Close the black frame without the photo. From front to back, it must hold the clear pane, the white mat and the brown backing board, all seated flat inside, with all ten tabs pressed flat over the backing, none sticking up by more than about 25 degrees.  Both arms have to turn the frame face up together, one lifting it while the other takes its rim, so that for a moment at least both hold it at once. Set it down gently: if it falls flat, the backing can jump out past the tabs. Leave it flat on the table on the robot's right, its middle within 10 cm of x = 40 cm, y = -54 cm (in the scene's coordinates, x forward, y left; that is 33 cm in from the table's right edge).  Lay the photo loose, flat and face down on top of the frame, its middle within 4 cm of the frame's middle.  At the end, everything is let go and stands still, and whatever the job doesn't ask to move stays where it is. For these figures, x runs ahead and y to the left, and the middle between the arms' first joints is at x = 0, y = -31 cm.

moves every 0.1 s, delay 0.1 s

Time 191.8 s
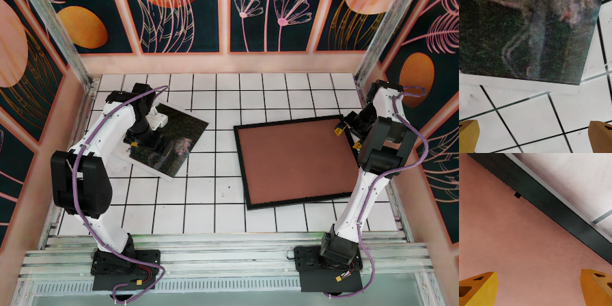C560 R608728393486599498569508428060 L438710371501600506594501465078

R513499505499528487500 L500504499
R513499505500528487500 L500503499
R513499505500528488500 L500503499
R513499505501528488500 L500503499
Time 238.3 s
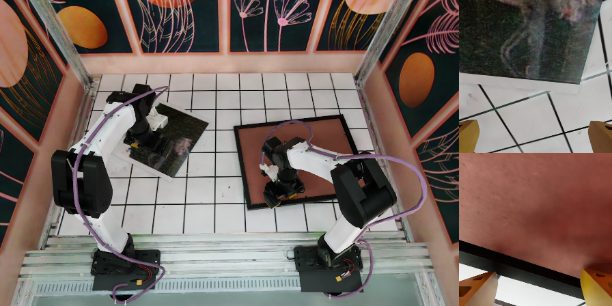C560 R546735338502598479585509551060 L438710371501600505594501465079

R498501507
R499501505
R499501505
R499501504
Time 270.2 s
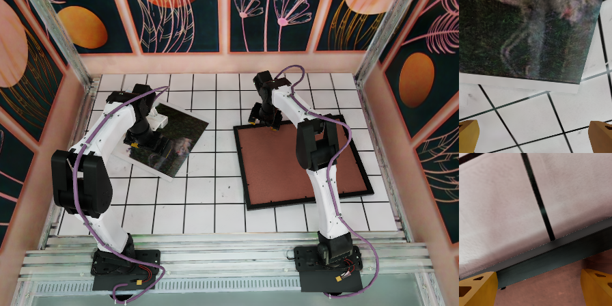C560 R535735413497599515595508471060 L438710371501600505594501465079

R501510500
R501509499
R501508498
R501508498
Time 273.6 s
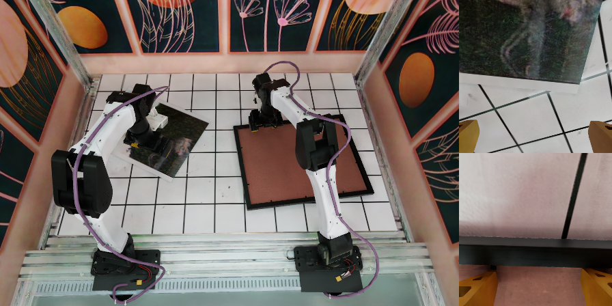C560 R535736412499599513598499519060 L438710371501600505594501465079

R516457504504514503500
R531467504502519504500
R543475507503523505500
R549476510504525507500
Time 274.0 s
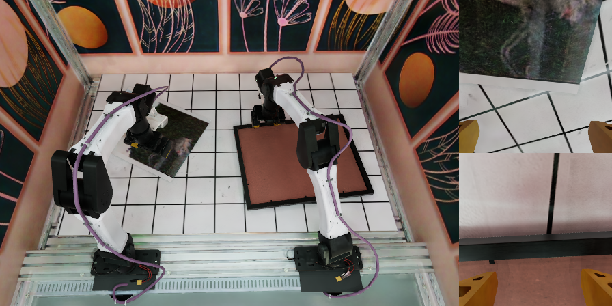C560 R542732413500599513600500505060 L438710371501600505594501465079

R536476508505520507500
R526471511508517507500
R518467513510515508500
R517469513510514507500
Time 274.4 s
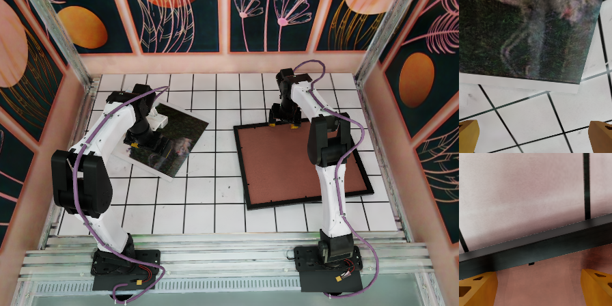C560 R554735414500600508599501485060 L438710371501600505594501465079

R515469512510511507500
R515472512510510506500
R512475511510508505500
R509476511510507504500
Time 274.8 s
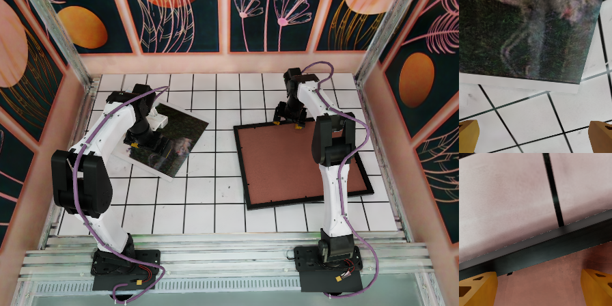C560 R558735415498600510597504476060 L438710371501600505594501465079

R507477510509506503500
R507480510509505503500
R506483510509504502500
R506485510509504502500
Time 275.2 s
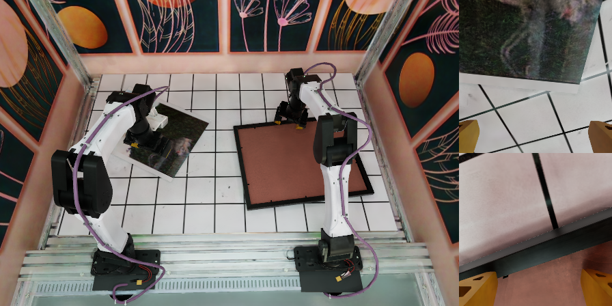C560 R559736415496599511596506474060 L438710371501600505594501465079

R506487510508504501500
R506487510508504501500
R506487510508503501500
R506487510508503501500
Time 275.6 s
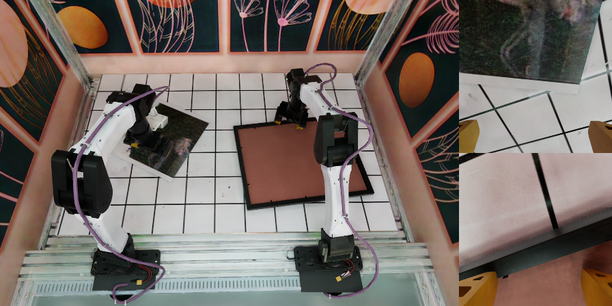C560 R559736415496599511596507474060 L438710371501600505594501465079

R506487510508503501500
R506487510507503501500
R506487510507503501500
R506487510507503501500
R506487510507503501500
R506487510507503501500
R506487510507503501500
R506487510507503501500
R506487510507503501500
R506487510507503501500
R506487510507503501500
R505487509507503500500
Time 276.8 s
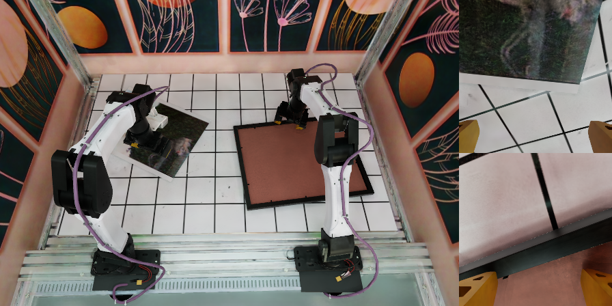C560 R559736415495599512596508474060 L438710371501600505594501465079

R504487507506502500500
R503487505505502500500
R503487505505501500500
R503488504504501500500
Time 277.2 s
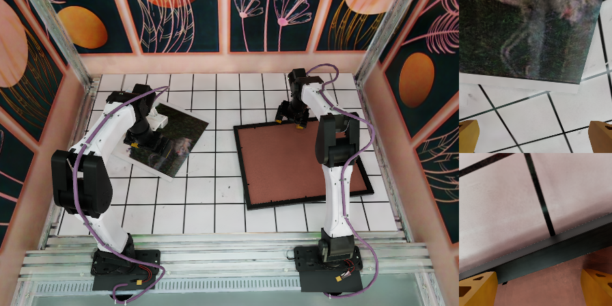C560 R560736416495599515596509472060 L438710371501600505594501465079

R502488503503500500500
R499488502
R497489501
R496491500
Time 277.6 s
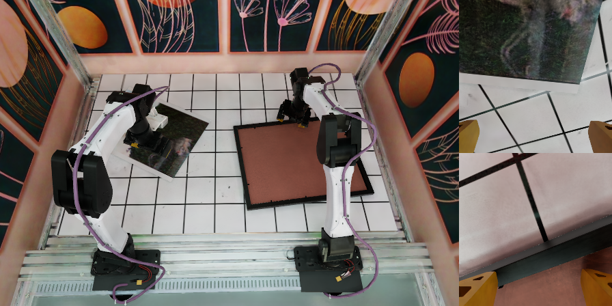C560 R561734417496598517595509471060 L438710371501600505594501465079

R497495500
R497497499
R497499499
R497499500
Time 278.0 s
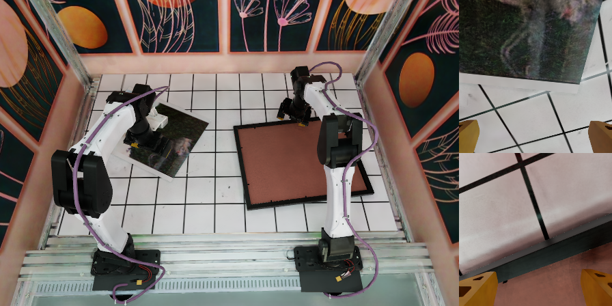C560 R561733418496598518595509471060 L438710371501600505594501465079

R498499500
hold
R497503502
R496507502
R496511502498499500500
R496512501
R496515500497499500500
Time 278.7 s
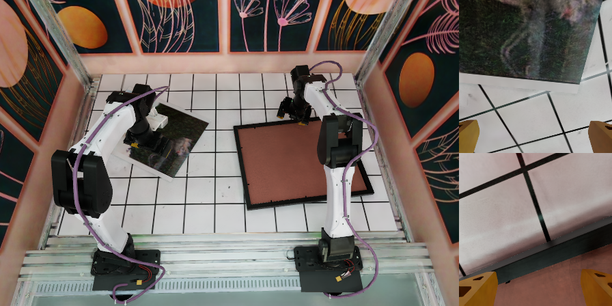C560 R561731419496598521595510471060 L438710371501600505594501465079

R497522495494499499500
R498528491493499499500
R498530490492499499500
R498530490492499499500
R498530491492499499500
R498530490492499499500
R498530491492499499500
R498530491492499499500
R498530491492499499500
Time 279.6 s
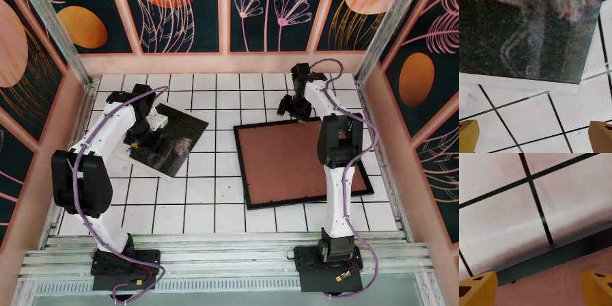C560 R561731420496598521595510471060 L438710371501600505594501465079

R498527491493499499500
R498518493495499499500
R498509495
R498508495
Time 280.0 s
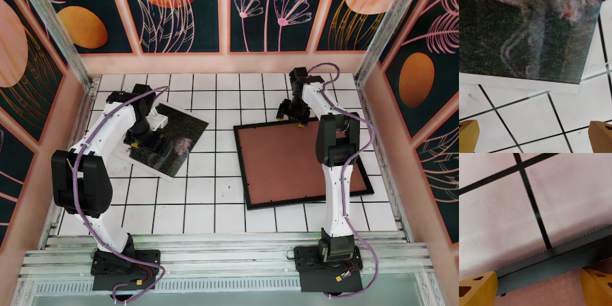C560 R561736418496599517595508471060 L438710371501600505594501465079

R498508495
R498508496
R499508496
R499508496
R499509494497494499500
R500511492497487499500
R501513491496482499500
R502514489495478498500
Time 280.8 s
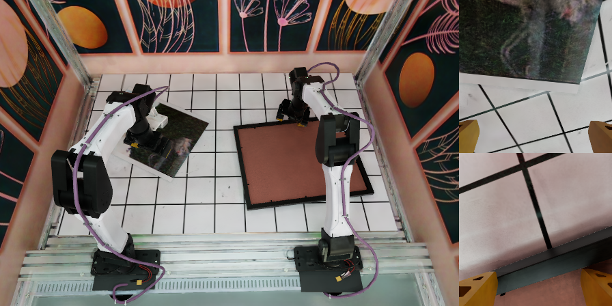C560 R561736418496599516597507477060 L438710371501600505594501465079

R503516488495476498500
R504518488495474498500
R504519488495474499500
R505521487494474499500
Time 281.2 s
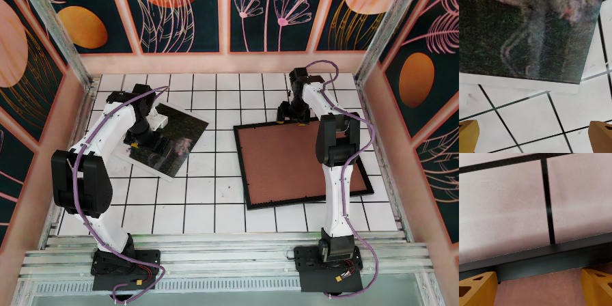C560 R561735417495599515600506495060 L438710371501600505594501465079

R505524487494478498500
R506525488494485498500
R507530485492491496500
R509536482491494494500
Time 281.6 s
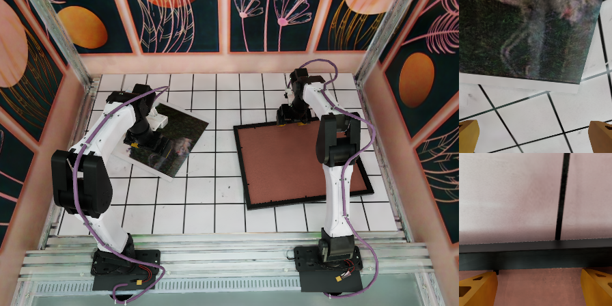C560 R561736416494599512599504511060 L438710371501600505594501465079

R510541479489496492500
R512546475487496490500
R512544476488496490500
R512543476488496491500
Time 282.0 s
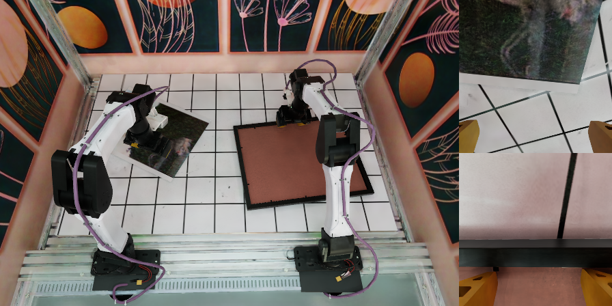C560 R561736415497599512599502516060 L438710371501600505594501465079

R512543476488495492500
R511542476488496494500
R511542475488495495500
R512542475488494494500
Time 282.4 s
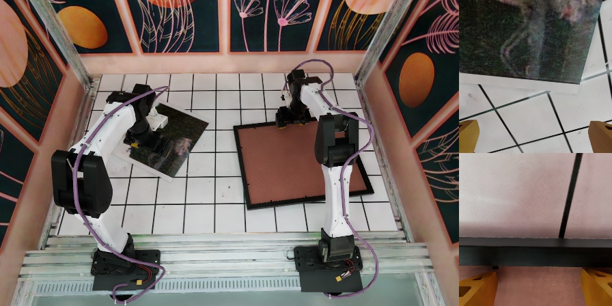C560 R561736415499599513598499519060 L438710371501600505594501465079

R512542475488495494500
R512542474487495494500
R508521484493497497500
R505500495499499499500
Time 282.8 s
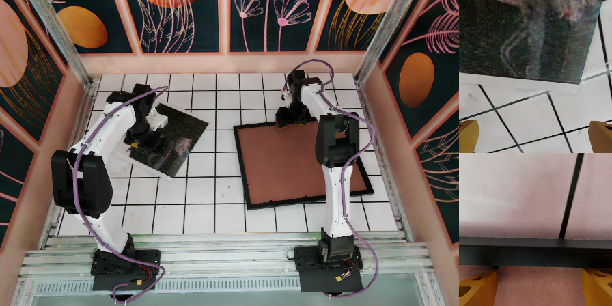C560 R561736415499599514598499520060 L438710371501600505594501465079

R501481505504500502500
R498462513509502504500
R501458509507503503500
R504454505504505501500
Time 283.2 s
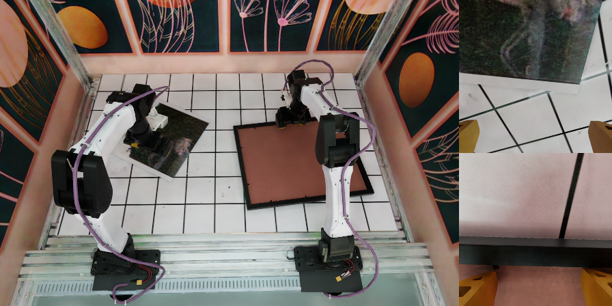C560 R561736415499599513598499520060 L438710371501600505594501465079

R513457507504499500500
R522465508505493498500
R531477509505486496500
R538483511505481495500
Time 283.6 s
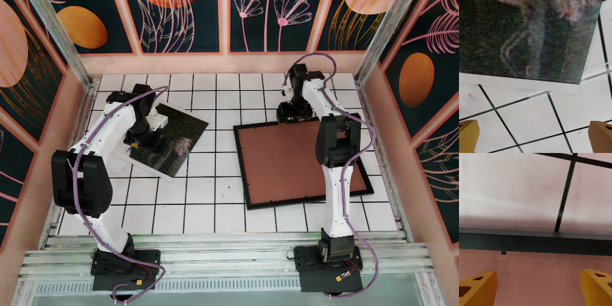C560 R562730416499599513596498526060 L438710371501600505594501465079

R533483512506485497500
R531485514507485497500
R527486515507485497500
R525487515507486496500
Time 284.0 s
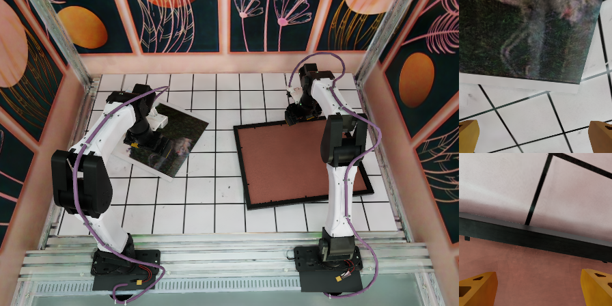C560 R570730416499599513591495542060 L438710371501600505594501465079

R524491516507489497500
R521491517508492498500
R518491517509494498500
R515489516509496499500
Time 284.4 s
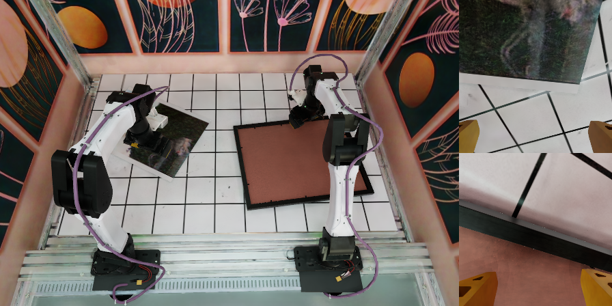C560 R573732417500599512585494552060 L438710371501600505594501465079

R513491515508499499500
R513493513507500500500
R513496512507502500500
R513498511506502500500
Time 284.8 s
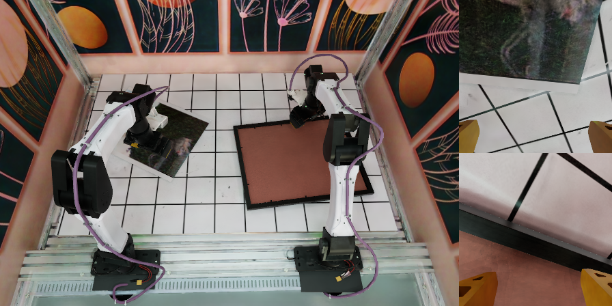C560 R573733418500599514584493554060 L438710371501600505594501465079

R512496510506502500500
R512492512507502500500
R512490512507503500500
R512488512507503500500
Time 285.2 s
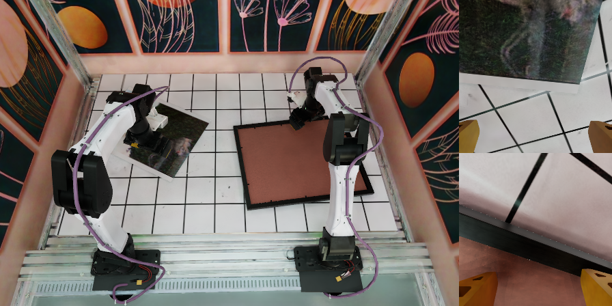C560 R574735418500599513583493555060 L438710371501600505594501465079

R512488512507503500500
R512488511507503500500
R511488510506502500500
R507489507505501500500
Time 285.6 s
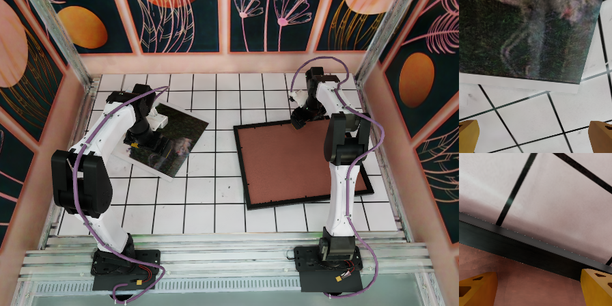C560 R576735419500599516585492553060 L438710371501600505594501465079

R502488505504500500500
R499489503
R498489502
R498490501
